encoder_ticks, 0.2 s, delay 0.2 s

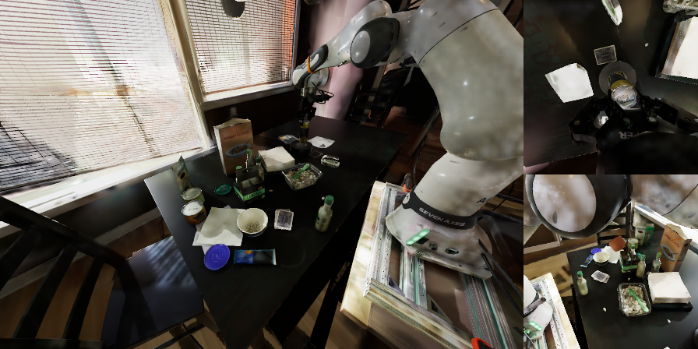R joints -32 50 -11 -68 8 116 -16, 585 -474 197, -2 1 -100, 44 90 0, 54. Camera 193 497 541, 50 -63 -59, -80 -60 -4
1684,2612,1928,1272,2144,3366,1871,54

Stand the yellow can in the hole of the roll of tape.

1683,2631,1929,1296,2144,3374,1869,14
